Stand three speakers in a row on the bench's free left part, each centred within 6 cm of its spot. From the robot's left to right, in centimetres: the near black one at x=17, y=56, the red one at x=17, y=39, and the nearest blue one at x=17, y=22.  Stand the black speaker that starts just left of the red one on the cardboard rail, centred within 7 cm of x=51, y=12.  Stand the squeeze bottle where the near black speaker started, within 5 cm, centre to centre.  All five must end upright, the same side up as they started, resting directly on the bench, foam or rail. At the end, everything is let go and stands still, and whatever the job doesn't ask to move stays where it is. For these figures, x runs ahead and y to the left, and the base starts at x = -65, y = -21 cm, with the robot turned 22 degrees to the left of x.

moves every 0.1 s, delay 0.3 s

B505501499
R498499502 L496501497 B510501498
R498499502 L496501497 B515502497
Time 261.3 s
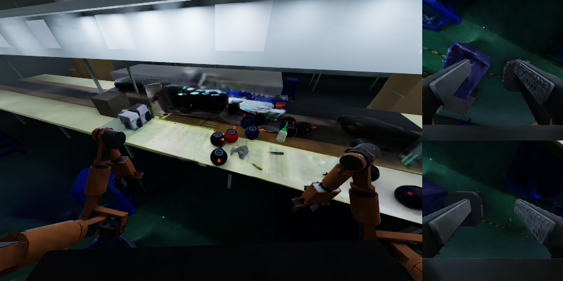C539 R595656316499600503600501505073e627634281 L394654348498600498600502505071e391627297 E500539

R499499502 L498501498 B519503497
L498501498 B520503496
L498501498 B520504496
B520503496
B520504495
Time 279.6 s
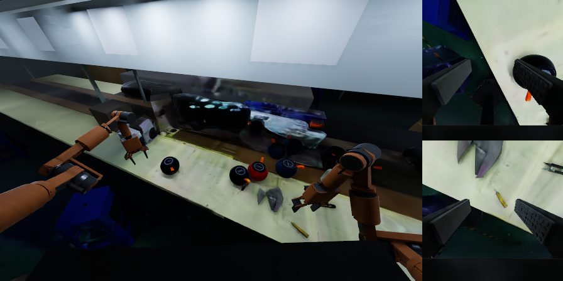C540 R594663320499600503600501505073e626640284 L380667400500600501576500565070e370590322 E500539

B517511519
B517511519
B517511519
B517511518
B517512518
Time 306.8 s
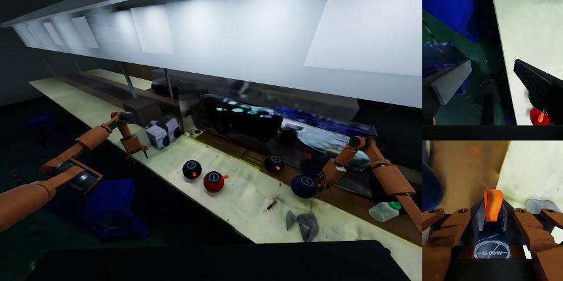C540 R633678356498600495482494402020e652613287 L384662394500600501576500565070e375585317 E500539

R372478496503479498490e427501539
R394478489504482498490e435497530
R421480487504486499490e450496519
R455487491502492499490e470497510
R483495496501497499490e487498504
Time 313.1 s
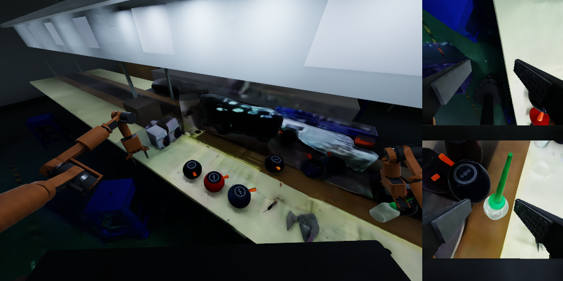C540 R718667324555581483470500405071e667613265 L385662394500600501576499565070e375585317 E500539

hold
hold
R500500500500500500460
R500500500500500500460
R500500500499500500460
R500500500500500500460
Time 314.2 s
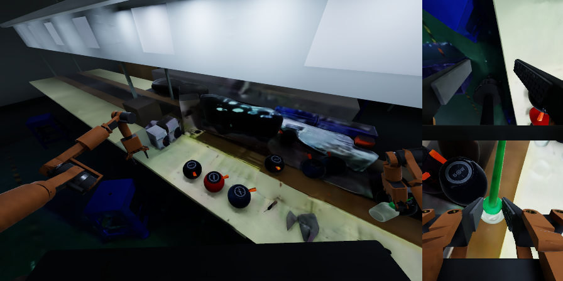C540 R718668324555582483470500405031e667613264 L385662394500600501576499565070e375585317 E500539

hold
hold
R500489500e502496502
R500470500e506490504
R501467499e507488504
R501482500e504493502
R501495500
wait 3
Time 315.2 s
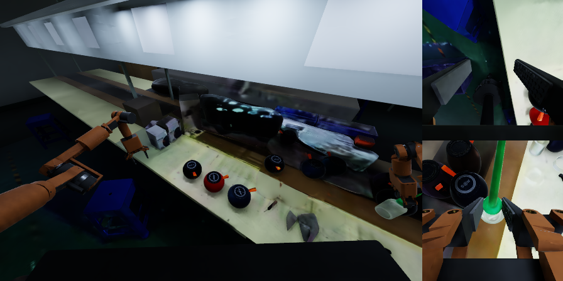C540 R718658324555581483470500405031e668611265 L385662394500600501576499565070e375585317 E500539

R499500501500499500490e500500500
R495501506500495501490e500500500
R491501512499491503490e500499500
R486502517498486504490e501499500
R481502523498481504490e501499499
R476502527498477505490e501499498
R470502529497474506490e502499498
R463502531497470506490e502499498
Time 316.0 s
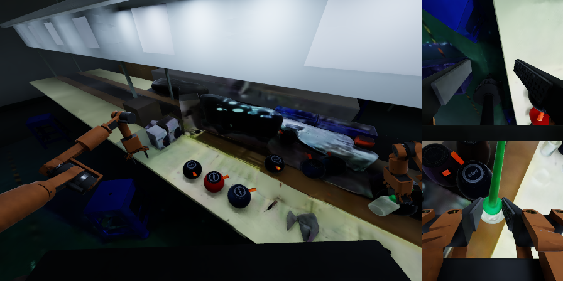C540 R712659331553584491490496401031e669611264 L385662394500600501576499565070e375585317 E500539

R456502531497467506490e502499497
R450502530497464505490e502499497
R443502528497462505490e502499497
R436502524497460505490e502498497
R430501519497458504490e502498497
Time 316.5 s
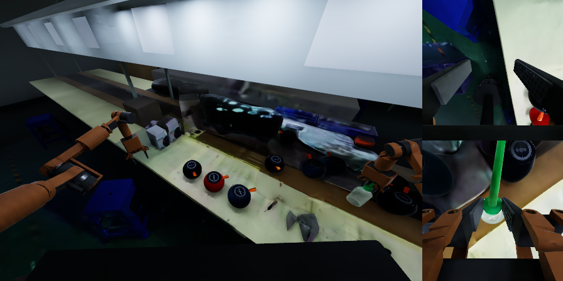C540 R691660346542590514548492413031e670610263 L385662394500600501576499565070e375585317 E500539

R426501513497457504490e502498497
R422500506498456504490e503498497
R419499498499455504490e503498496
R418499490500456504490e503498496
R418498482501457504490e502498496
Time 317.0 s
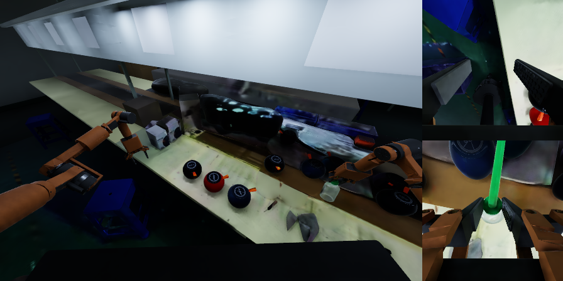C540 R658661354518593531594493466031e671609262 L385662394500600501576499565070e375585317 E500539

R420497475501457504490e502498496
R423495468502458505490e502498497
R427493462503461506490e502498496
R433493458503463506490e502498497
R439492456503465506490e502498498
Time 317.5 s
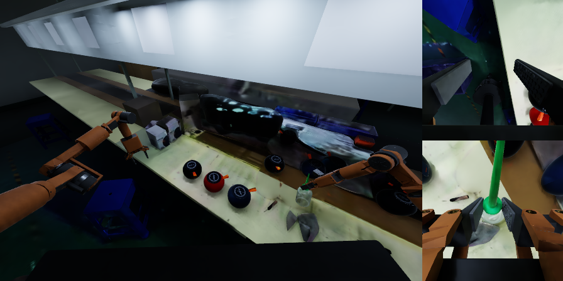C540 R612660342480593531584500554031e672608260 L385662394500600501576499565070e375585317 E500539

R446491455503469506490e502498498
R453490455503472506490e502498498
R460490457503475507490e502499498
R466490461502478507490e501499497
R473492466502482505490e501499499
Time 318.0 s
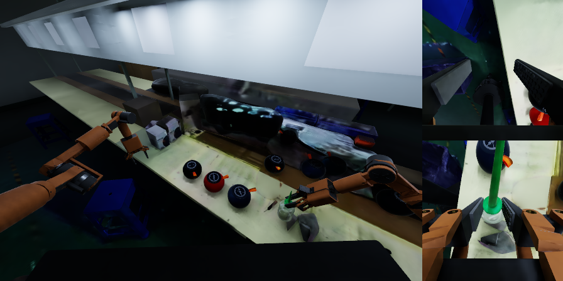C540 R581656319455588515536503593031e673608259 L385662394500600501576499565070e375585317 E500539

R479493473502486504490e501499499
R485494480501490504490e501499499
R492496488501495502490e501500499
R497498495e500500499
hold
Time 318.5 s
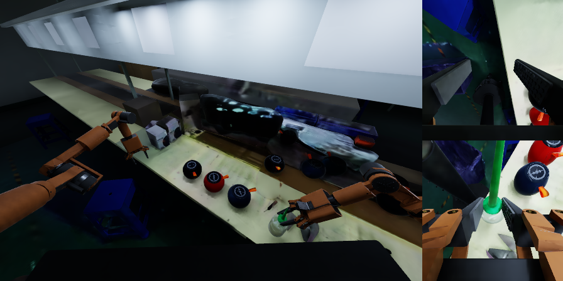C540 R569652304444583503507501600031e674607258 L385662394500600501576499565070e375585317 E500539

hold
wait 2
R499511502e497505495
R498537504e492517483
R499559500e489524471
R501552494e491519473
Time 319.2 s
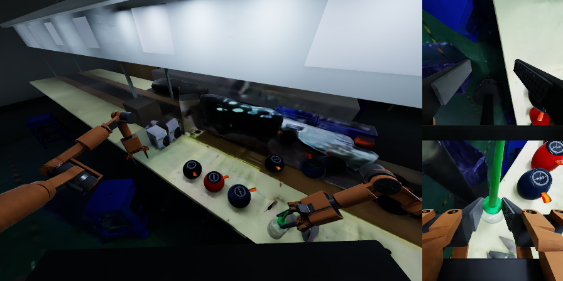C540 R568652302443582502504500600031e674608257 L385662394500600501576499565070e375585317 E500539

R501524494e496508486
R500505498
hold
hold
hold
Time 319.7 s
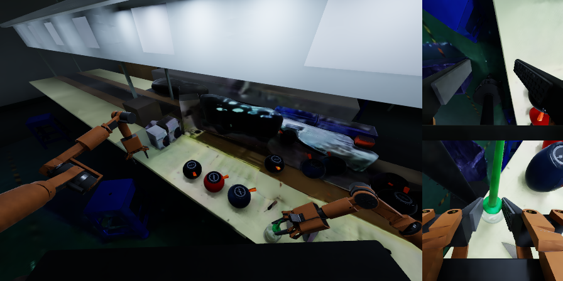C540 R568671301443582502504501600031e671615248 L385662394500600501576499565070e375585317 E500539

R500500500500500500540
R500499500500500500540
R500499500500500500539
R500500500500500500521
R500500500500500500506
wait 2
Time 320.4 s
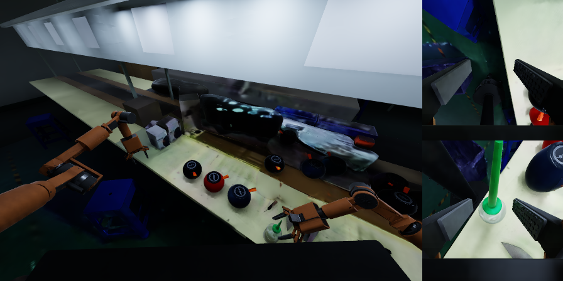C540 R568671301443582502504500600071e671614248 L385662394500600501576499565070e375585317 E500539

R505494501e504495501
R516479501e513481500
R528463500e523466497
R534455498e526459493
R530457497e522461490
R519471497e513474492
